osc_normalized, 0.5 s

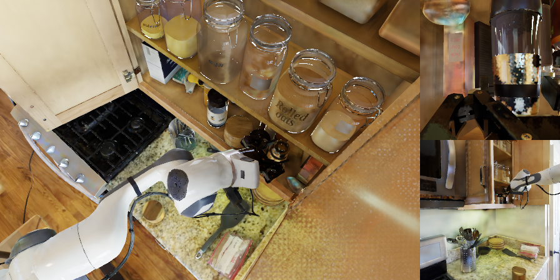R 849 -302 624, 85 -29 -44, 32 95 1, 65. Camera 463 -385 1361, 34 31 -89, 68 -73 1

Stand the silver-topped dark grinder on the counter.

[0.000, 0.003, -0.004, 0.000, -0.005, 0.002, 0.72]
